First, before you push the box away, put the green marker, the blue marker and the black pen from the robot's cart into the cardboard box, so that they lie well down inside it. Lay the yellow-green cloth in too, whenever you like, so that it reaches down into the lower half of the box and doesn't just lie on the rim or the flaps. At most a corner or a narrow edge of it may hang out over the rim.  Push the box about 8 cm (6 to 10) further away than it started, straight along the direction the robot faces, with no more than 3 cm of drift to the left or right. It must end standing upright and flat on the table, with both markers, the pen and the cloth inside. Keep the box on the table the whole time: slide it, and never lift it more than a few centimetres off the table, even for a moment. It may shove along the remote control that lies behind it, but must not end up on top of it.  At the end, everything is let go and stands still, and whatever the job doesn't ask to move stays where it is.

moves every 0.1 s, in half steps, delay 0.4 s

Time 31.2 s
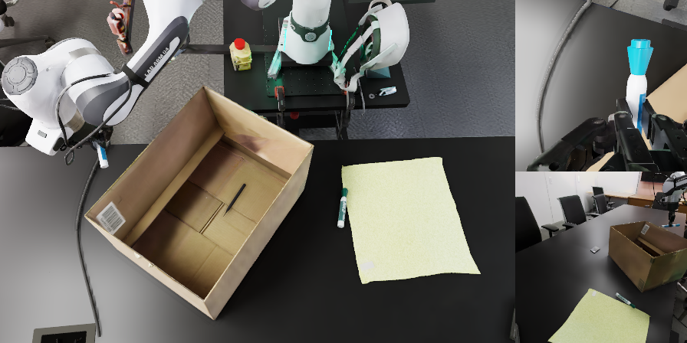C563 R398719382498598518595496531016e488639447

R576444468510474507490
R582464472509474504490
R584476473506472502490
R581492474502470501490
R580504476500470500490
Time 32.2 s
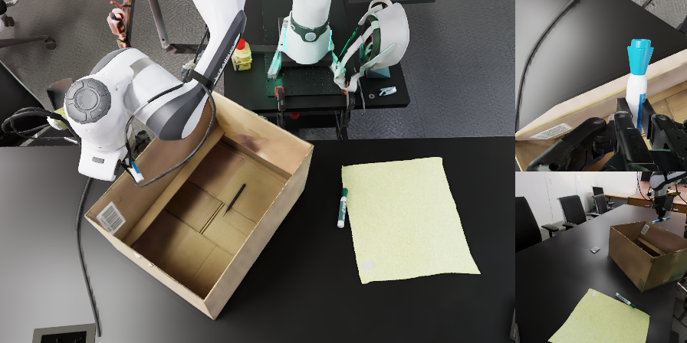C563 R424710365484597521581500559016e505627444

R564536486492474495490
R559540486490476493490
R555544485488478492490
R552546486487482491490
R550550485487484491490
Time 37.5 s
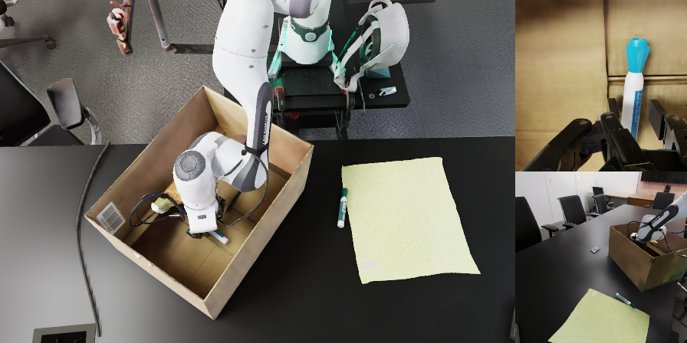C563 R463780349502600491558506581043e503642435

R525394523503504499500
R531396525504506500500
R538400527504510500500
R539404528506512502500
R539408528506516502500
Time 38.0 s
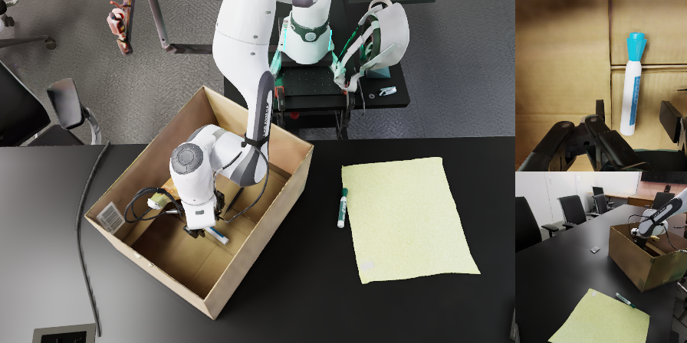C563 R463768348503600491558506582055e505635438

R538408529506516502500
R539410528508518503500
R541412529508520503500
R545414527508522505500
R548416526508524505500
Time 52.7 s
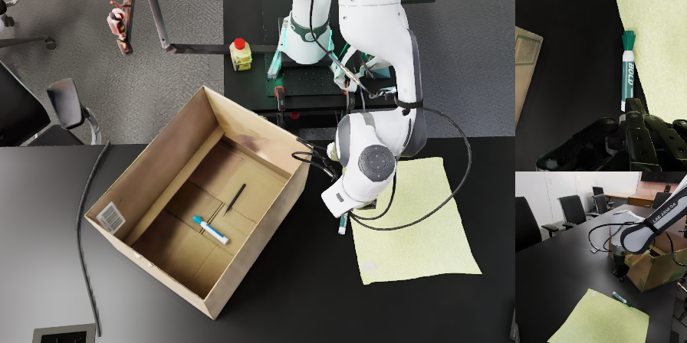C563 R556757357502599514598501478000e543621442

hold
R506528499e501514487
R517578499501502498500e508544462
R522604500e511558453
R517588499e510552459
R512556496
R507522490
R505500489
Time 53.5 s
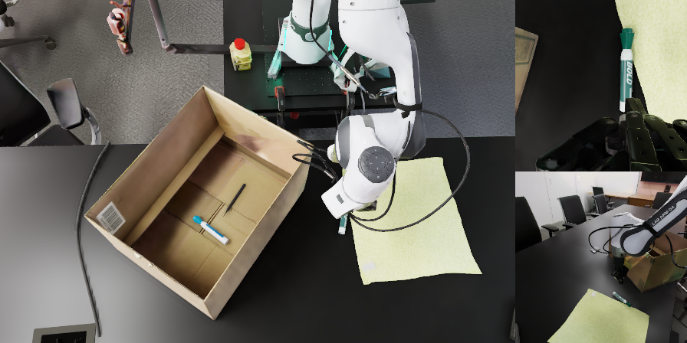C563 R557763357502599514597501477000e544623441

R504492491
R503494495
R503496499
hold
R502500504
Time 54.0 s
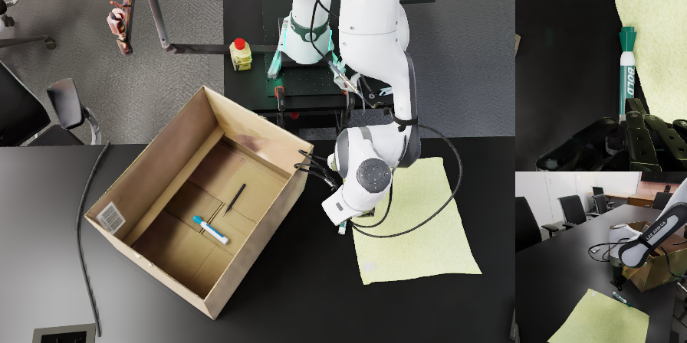C563 R558770356502599514597501477000e544628437

R502500504
R502500504
R500500504
hold
hold
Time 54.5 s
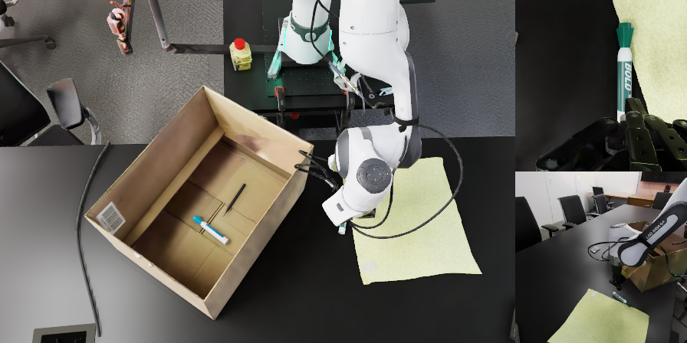C563 R559770356503599514597500477000e544628437

hold
hold
hold
R500500500500498500533
R498500499500498500533
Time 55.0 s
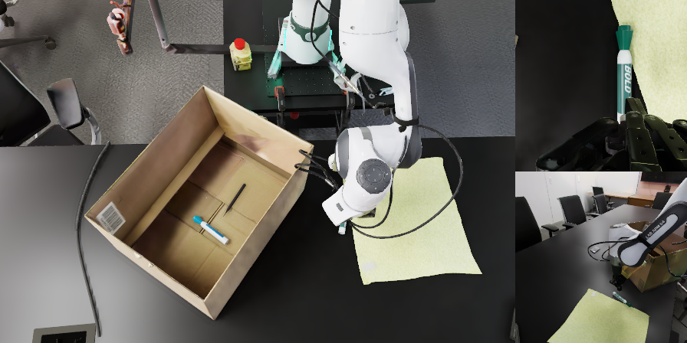C563 R559770356503599515597501476000e544628437

R498500499500498500531
R498500499500500500521
R500500500500500500512
hold
hold
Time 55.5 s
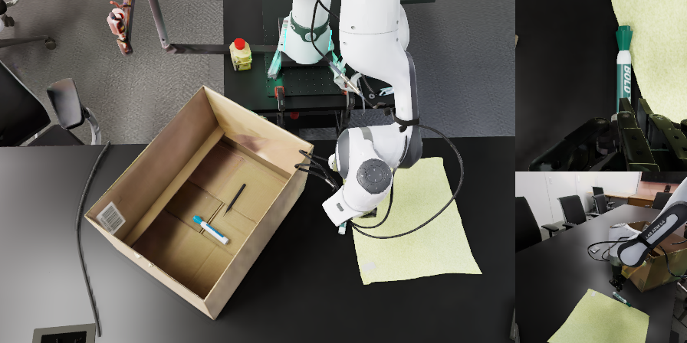C563 R559770356503599515597501477021e545628437

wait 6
R501522503
R501544506
R502560508
R504564505
R504558498
R505540492
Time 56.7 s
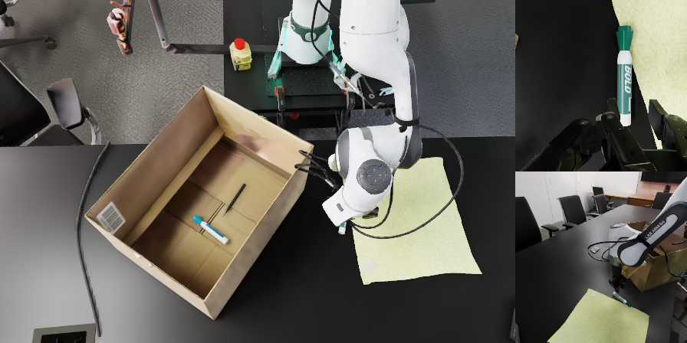C563 R559771357503599515597501477033e545629436

R505532489
R505526489
R505524489
R505524492
R505526492
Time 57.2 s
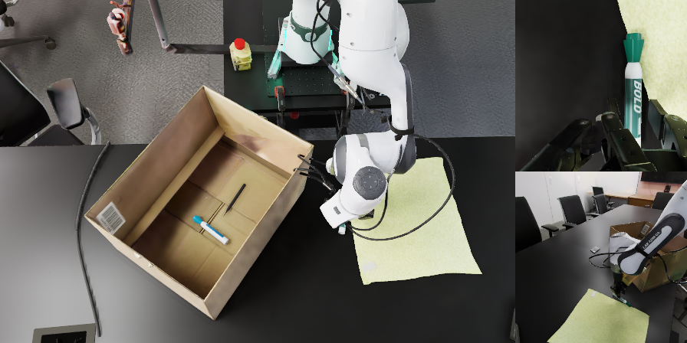C563 R559780360502598517597502477033e545633433

R505526492
R507524490
R507518490
R506512487
R506508487
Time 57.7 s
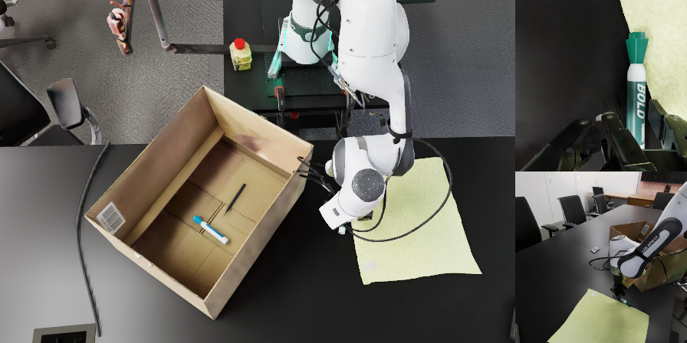C563 R559784360502598517597502477033e546635432

R506506487
R507506490
R507506490
R504506493
R505504496
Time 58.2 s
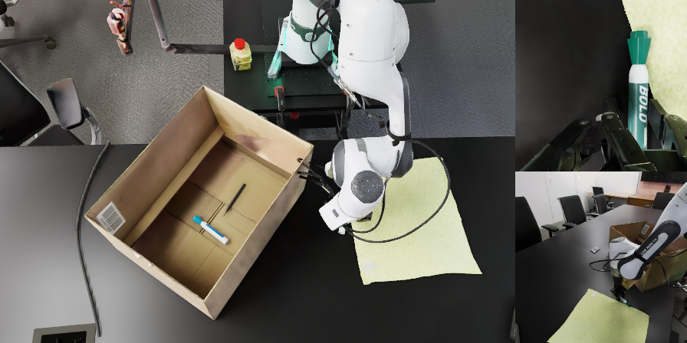C563 R559785360502599517597502477033e546636431

R503504499
R503502502
R501502503
R501502503
R500502504
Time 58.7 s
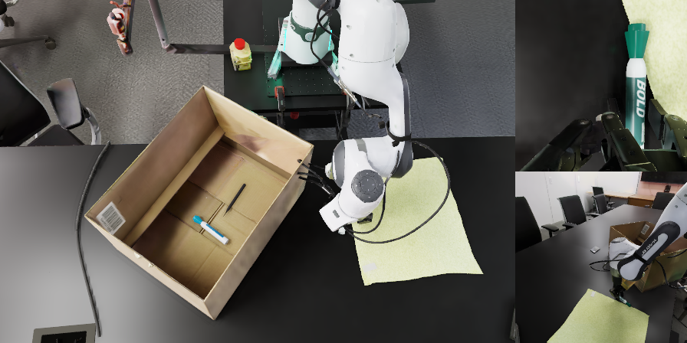C563 R559786358502599515597501477033e546637431

R500502504
R500502504
R500502504
R500502504
R500502504
R500502504
R500502504
R500502504
R500502504
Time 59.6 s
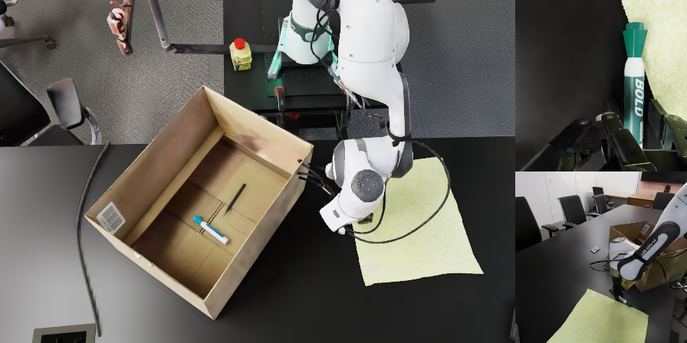C563 R559786358503599514597501477033e546637431

R500502504502500501467
R500502504502500501467
R500502504502500501469
R491504506502500501479
R488504507503500502483
R488504507503500502483
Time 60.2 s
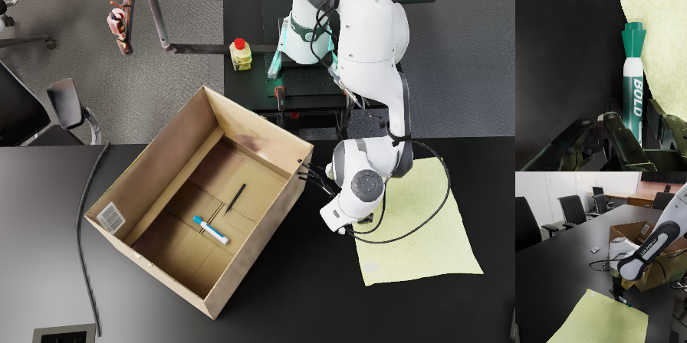C563 R561785358504599514597500477021e546637431

R488504507503500502483
R488504507
R490504505
R488504507
R488504507
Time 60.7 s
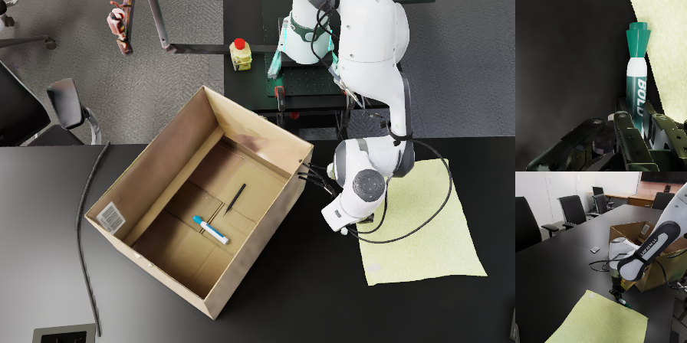C563 R561785358504599514597500477016e546636431

R486476500
R482448495
R475420491
R473394487
R470374483502500501490
R470368483
R465368487502502501490
R463374491
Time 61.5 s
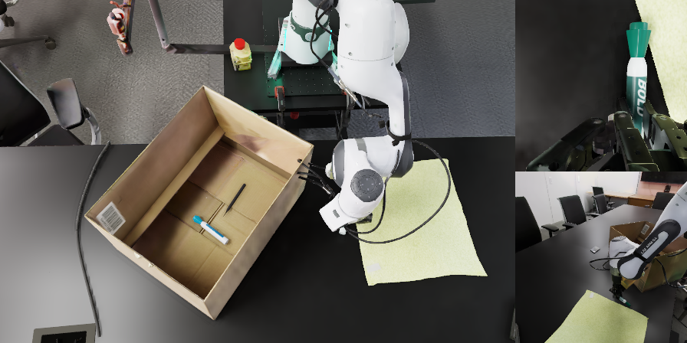C563 R559782357504599514597500476016e545634432

R459378493503504499490
R457380493503506499490
R455382492503506499490
R455382492503508499490
R456382491503508499490
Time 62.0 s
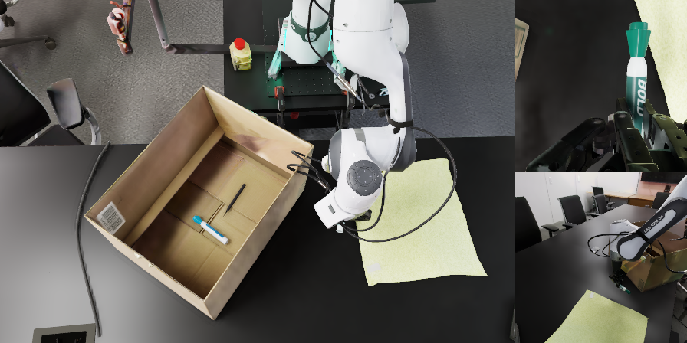C563 R553764353505599514597499474016e542626438

R456384491501510498490
R454384490502510497490
R452386490502512497490
R450388489502512497490
R447390490502512497490
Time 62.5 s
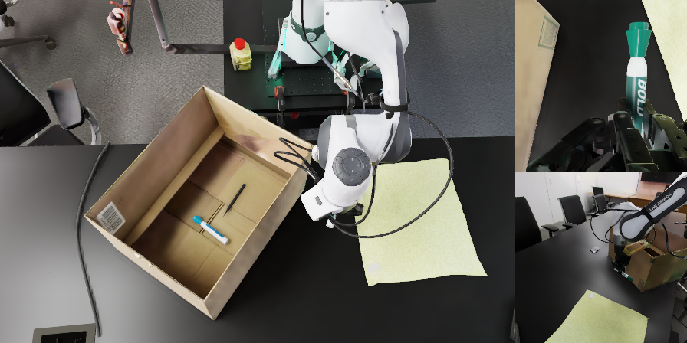C563 R544748350506599513595499469016e538620443

R446394491502512497490
R443396492499512497490
R441398493499512497490
R438400496500512496490
R434406495502512497490
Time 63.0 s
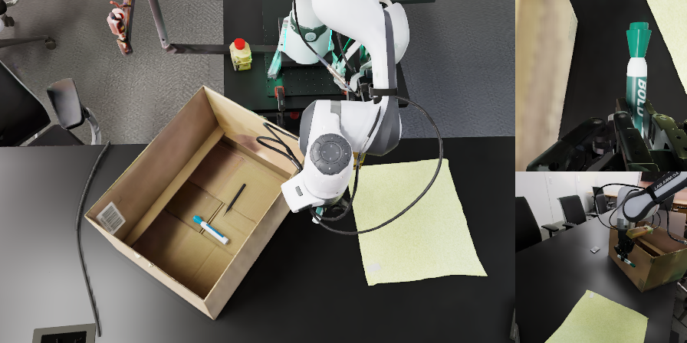C563 R533734348508599513592498461016e534615447

R431410496502512497490
R426420497499512497490
R422428495499512497490
R418440497499512497490
R417450499499512497490
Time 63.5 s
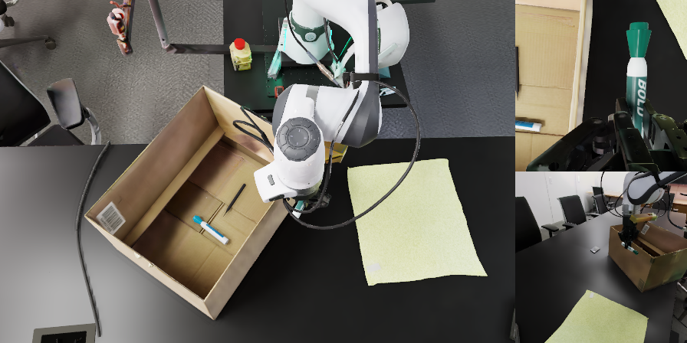C563 R520722346510599511588496454016e530613450

R417466496499510497490
R418482495499510497490
R420500491501510498490
R422514488501508498490
R425526483501508498490
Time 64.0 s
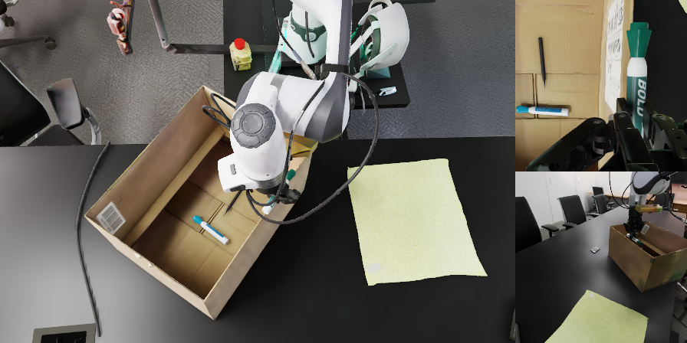C563 R503716346512599509584495446016e526614450

R429534478498508499490
R434540474497506501490
R435546472496506500490
R439548470494504501490
R440552468494504501490
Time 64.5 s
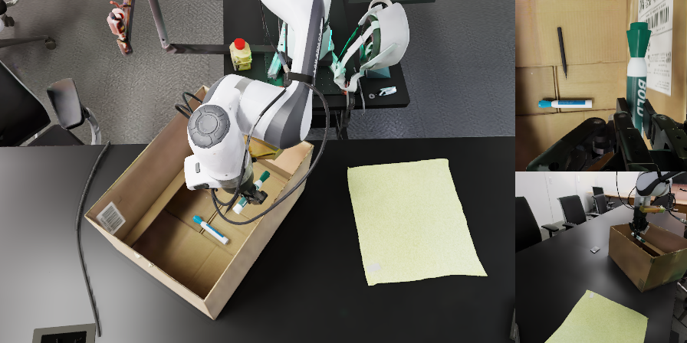C563 R487723347514599508580494440016e520618447

R442554468
R445554467496502502490
R448556466
R451558466
R452560464
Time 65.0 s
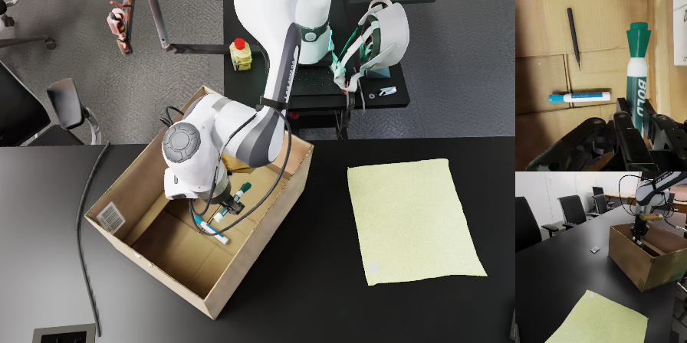C563 R477736346514599507578493438016e515625442

R453562462
R456564462495498504490
R458564458493498503490
R462566459493498503490
R463566457
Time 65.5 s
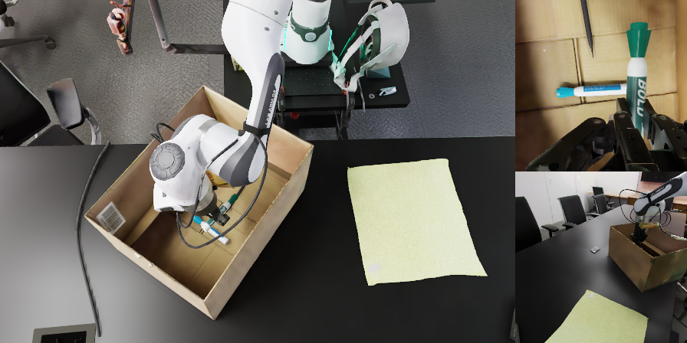C563 R468751345514599507577494437016e511635436

R473538461
R478534460
R480528461
R483526460
R485514464
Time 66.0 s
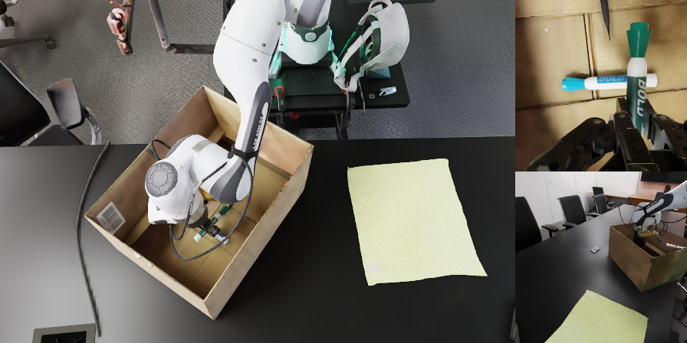C563 R462768344512599507578494437016e507646432

R488512466
R493508467
R495506468
R495504468
R493502470
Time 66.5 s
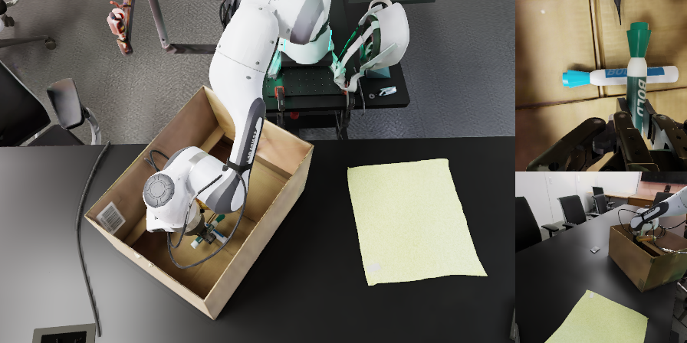C563 R459776342512599506578494437016e504654430

R495500471
R496504473
R496510476
R500510478
R500510481
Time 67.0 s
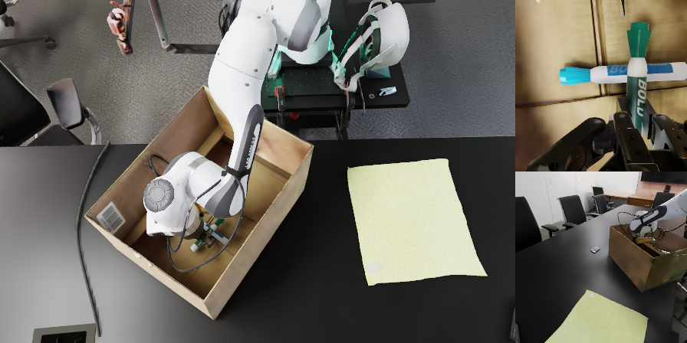C563 R458779341512599506578494437016e503658429

R502508482
R502508482
R502508482
R502508482
R502508482
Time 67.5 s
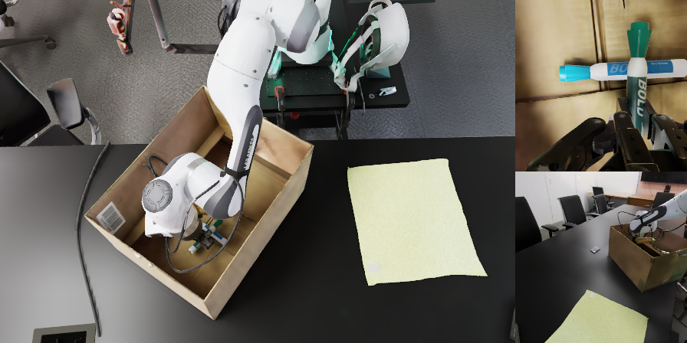C563 R457779340512599505578494437016e503659429

R502508482
R502508482
R502508482
R503508485
R503508488
R507510490
R507510490
R507510493
R507508493
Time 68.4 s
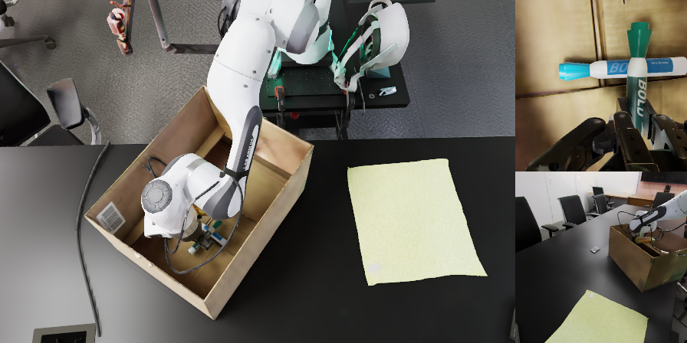C563 R457779339512599504578494437016e503660429

R509508494
R509508494
R509508494
R509508494
R509508494
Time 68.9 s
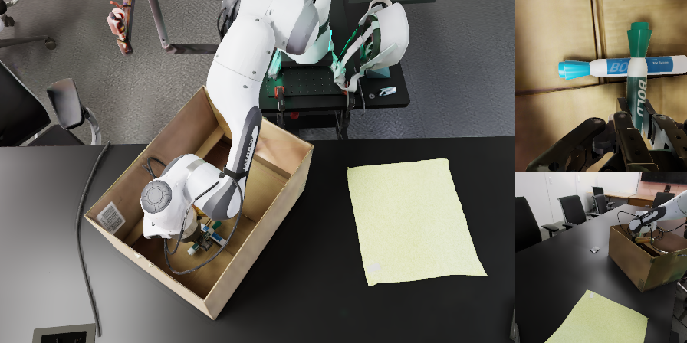C563 R456779338511599504578494437016e503660429

R509508494
R509508497
R509506497501498498540
R509506497501498498540
R509502497501498498540
R503490492500498500534
R498450492497500501525
R499418494497500501516
R503392502497500501506
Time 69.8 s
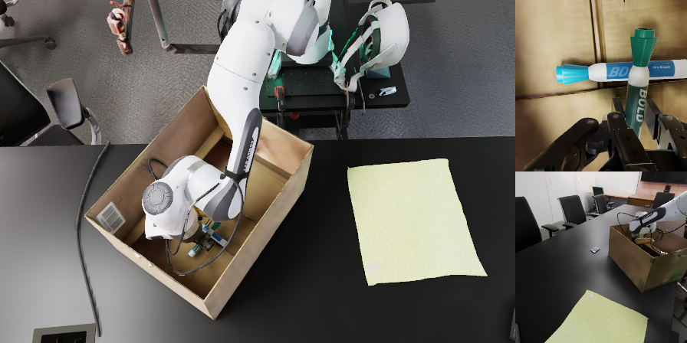C563 R458783339513599505578493438039e503661429

R511372512
R523362527
R533360538
R541362543504498500500
R545366548504496500500
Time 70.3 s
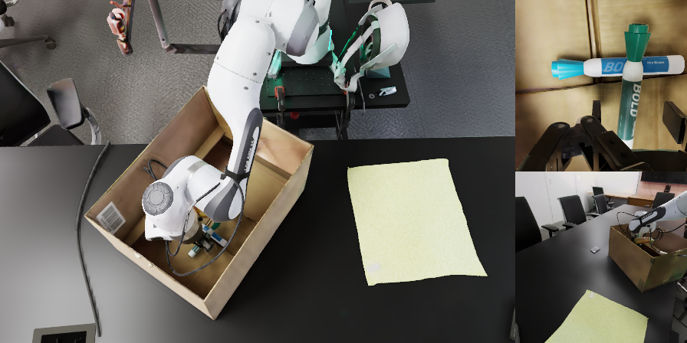C563 R457777337512599503578492438060e503658429

R548370550504494500500
R546372554505494503500
R545374555505492503500
R547376556504492505500
R551378554504490505500
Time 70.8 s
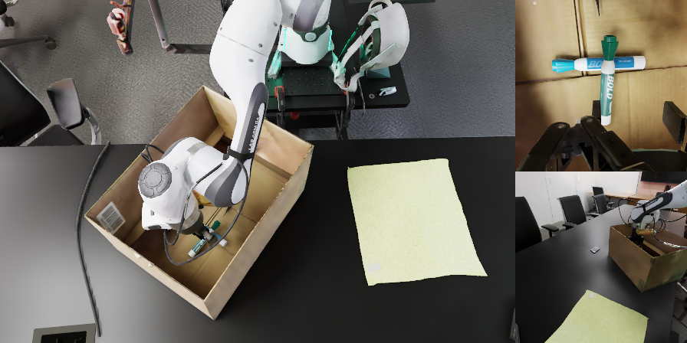C563 R462758337513599501579490439060e507644433

R554380554504490505500
R556384553504488505500
R559386552503488507500
R562390552503488507500
R566394550503486507500
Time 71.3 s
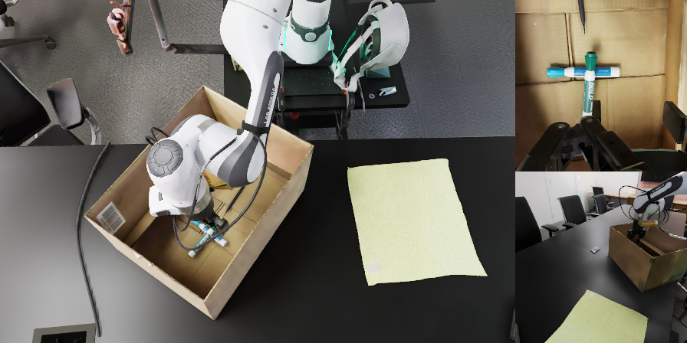C563 R470741339512599500581490443060e512631438

R571398548503486507500
R572404547503486507500
R579412544503486507500
R582418543501486506500
R588430540501486506500
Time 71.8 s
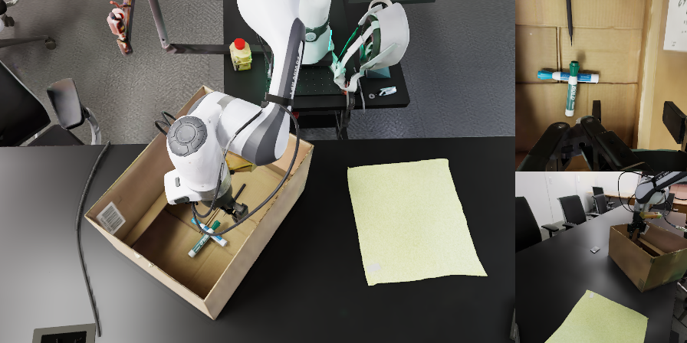C563 R481726340510600499586491450060e518620445

R591438540501486506500
R592450538502486508500
R593460536502488508500
R592472535499488509500
R589482531499488509500
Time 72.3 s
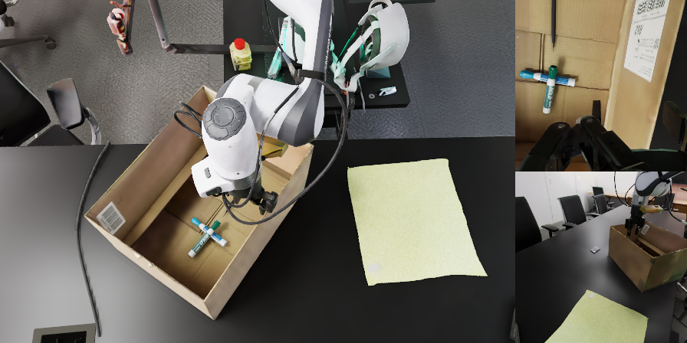C563 R497717340508600499591492460060e524614450

R583494530497486508500
R580502528496486509500
R574512526496486509500
R572518525496486509500
R569524526496488509500
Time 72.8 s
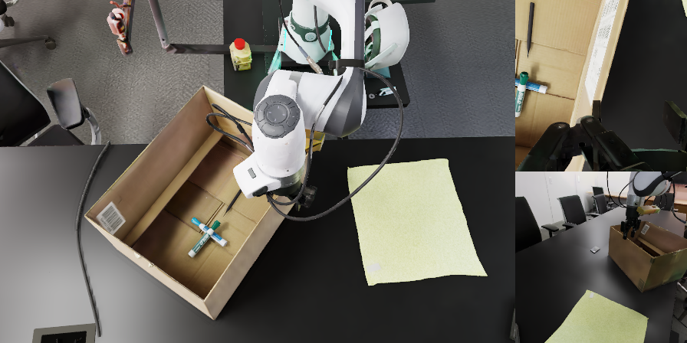C563 R516716342507600500595494471060e530611453

R566530523496488509500
R561536523497488508500
R559542519497486508500
R555548519497486508500
R551552516497486508500
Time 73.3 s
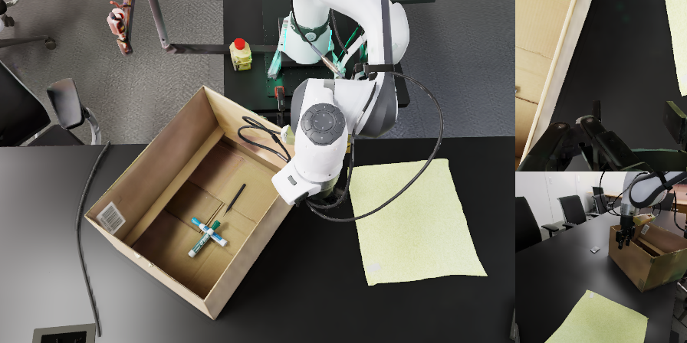C563 R532724343505600500598495482060e534611452

R549554517496486507500
R547556516496486507500
R546558518496486507500
R543558518497486508500
R540558519497488508500
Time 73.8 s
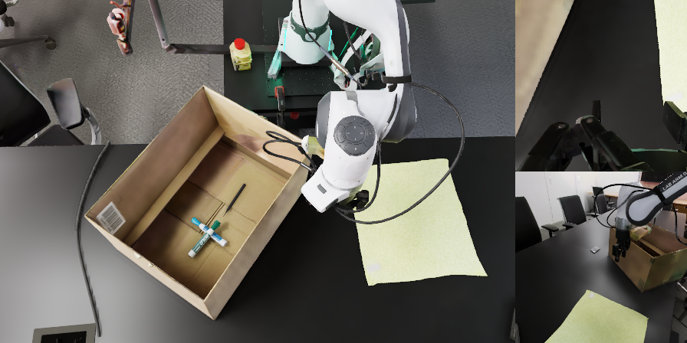C563 R544736345503600501600497491060e538614449

R539560518496488507500
R536560518496490507500
R536562518496490507500
R535562520497492505500
R533564519497492505500
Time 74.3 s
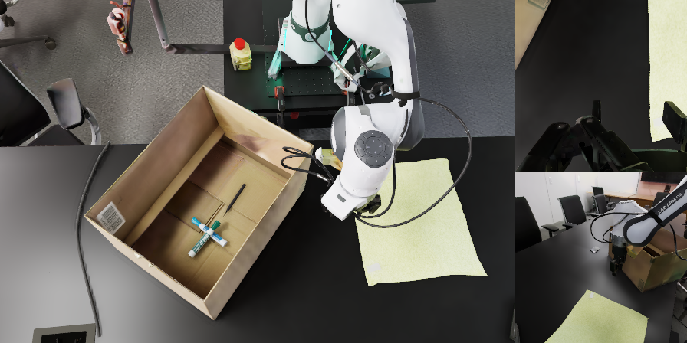C563 R555753348502600501600498501060e541619444

R531564518497494505500
R529564518497496505500
R518538512497498505500
R515534510497498505500
R513528506495500504500
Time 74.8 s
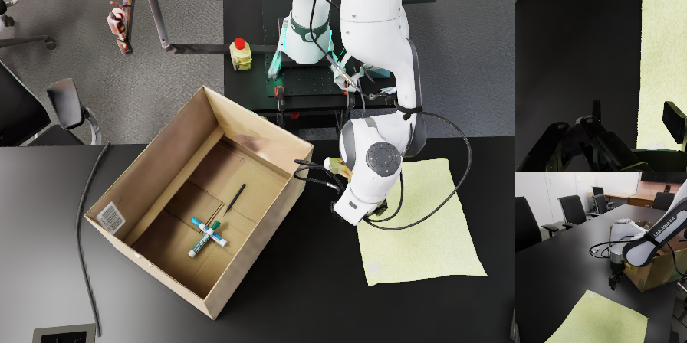C563 R562767352502600501600498506060e544625439

R512526503495500504500
R509514501495500504500
R506512499497500505500
R504508498497502505500
R503506495495502504500
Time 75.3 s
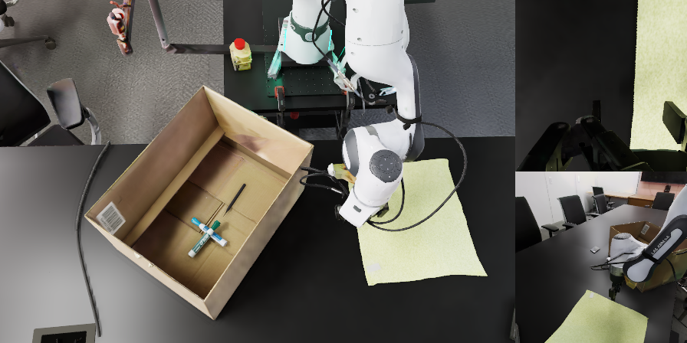C563 R567779355501600501600498508060e547631435

R502504494495502504500
R502502494495502504500
R503500492497502505500
R503500492497500505500
R503500492495500504500
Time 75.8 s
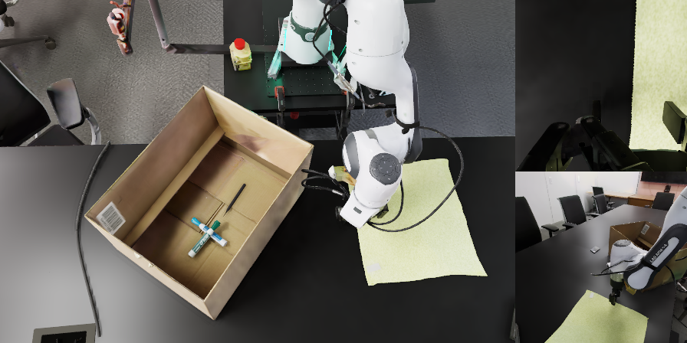C563 R568784356501600501600498508060e548634433

R501494491495500504500
R500492493495502504500
R500492493497502505500
R499492494497502505500
R499492494497500505500
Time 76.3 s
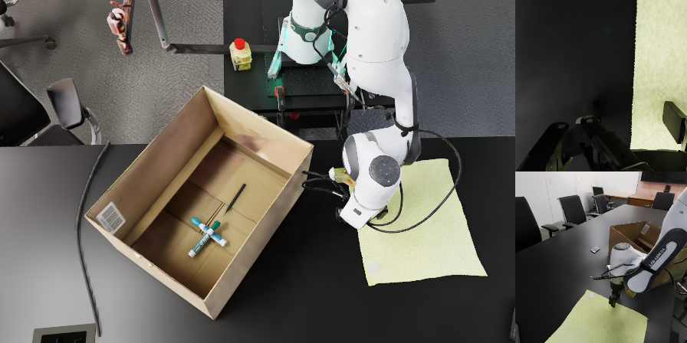C563 R568787356501600501600498508060e548636432

R499492494497500505500
R499492494
R498492496
R495494497
R494494498
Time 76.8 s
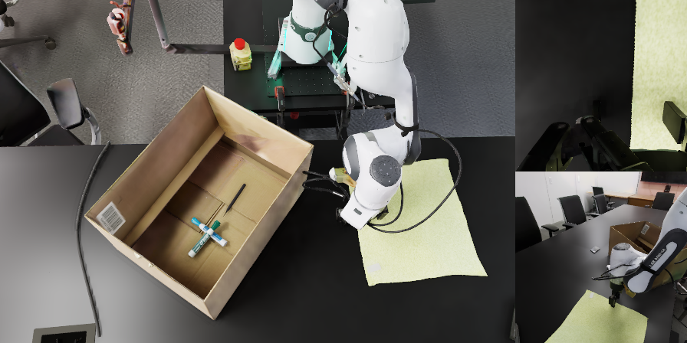C563 R569787356501600501600499508060e549636432

R496494500
R496494500
R497494501
R499494502
R501494503
